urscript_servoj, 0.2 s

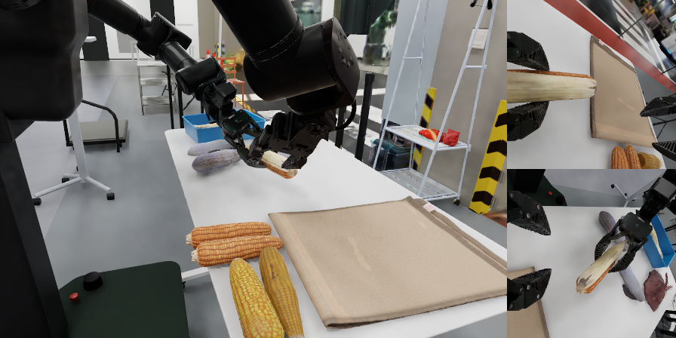R joints 64 -127 -20 -89 -79 -13 48, 418 -230 144, -3 73 -68, 94 -20 -26, 53. L joints -62 38 -96 -104 37 22 10, 477 -61 79, 51 -65 -56, -86 -30 -42, 42. Camera 189 -874 426, 26 88 -40, 96 -28 0
servoj([1.1160, -2.2112, -0.3465, -1.5570, -1.3854, -0.2231, 0.8418]) # right
rq_move(112) # right
servoj([-1.0858, 0.6685, -1.6755, -1.8144, 0.6480, 0.3907, 0.1687]) # left
rq_move(141) # left

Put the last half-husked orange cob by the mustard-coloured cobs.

rq_move(109) # right
servoj([-1.1476, 0.6742, -1.7369, -1.7700, 0.5212, 0.2461, -0.0216]) # left
rq_move(148) # left
